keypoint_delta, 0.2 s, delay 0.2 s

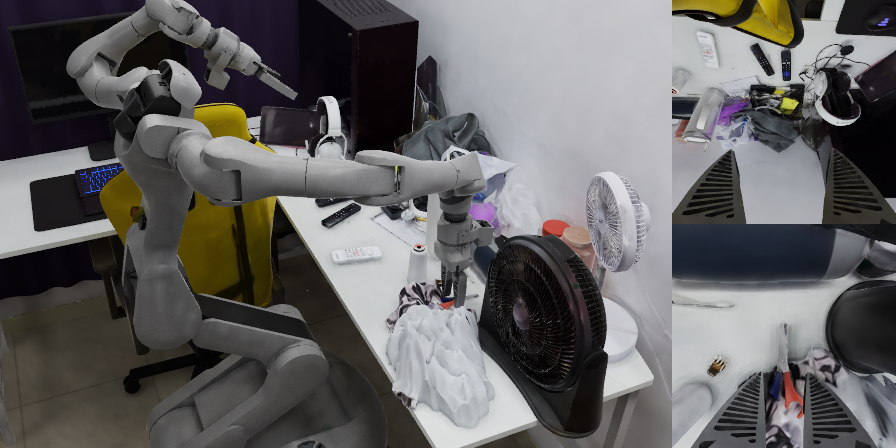R 290 1216 1450, 5 100 -4, 34 -5 -94, 52. L -138 833 1871, 71 63 31, -39 0 92, 118. Camera 1252, 0 56 83, 100 0 0

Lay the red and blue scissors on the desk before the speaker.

R502502503520497454484503552 L500500500502500496498500504
